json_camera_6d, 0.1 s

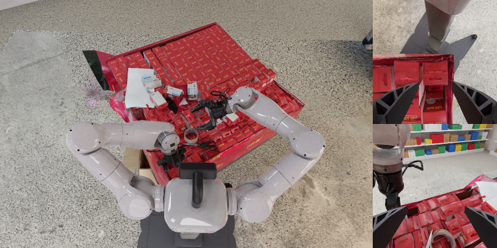R 45 -20 1068, -87 35 34, -15 -86 49, 89. L -64 212 1117, 7 64 77, -86 43 -27, 62. Camera 1169, 2 -50 -87
{"right": {"position": [0.045, -0.020, 1.068], "rotation": [-0.462, -0.376, -0.803, -0.153, -0.858, 0.490], "gripper": 0.089}, "left": {"position": [-0.064, 0.212, 1.117], "rotation": [0.501, 0.642, -0.580, -0.862, 0.426, -0.274], "gripper": 0.062}}

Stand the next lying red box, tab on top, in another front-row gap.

{"right": {"position": [0.044, -0.020, 1.068], "rotation": [-0.462, -0.376, -0.803, -0.153, -0.858, 0.490], "gripper": 0.089}, "left": {"position": [-0.072, 0.168, 1.096], "rotation": [0.506, 0.647, -0.570, -0.859, 0.438, -0.265], "gripper": 0.062}}
